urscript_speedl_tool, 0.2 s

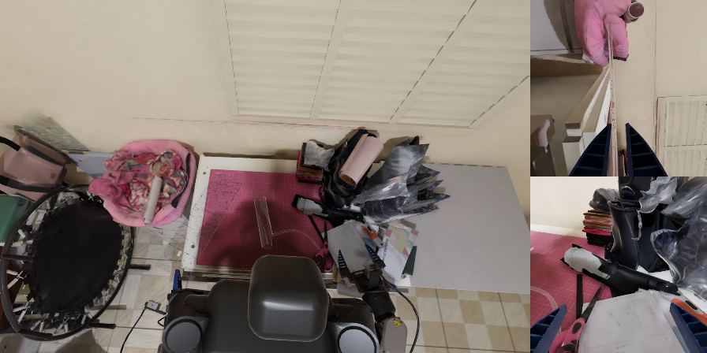R 354 1051 166, -20 28 94, 98 -3 21, 102. L -343 1151 93, -9 -3 100, 1 -100 -3, 14. Camera 1173, 1 91 42, 100 -1 0

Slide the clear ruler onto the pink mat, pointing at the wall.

speedl(in_tool([0.000, 0.000, 0.000, 0.00, 0.00, 0.00]), a=5) # right
rq_move(0) # right
speedl(in_tool([-0.194, 0.003, -0.058, -0.04, -0.48, -0.03]), a=5) # left
rq_move(221) # left
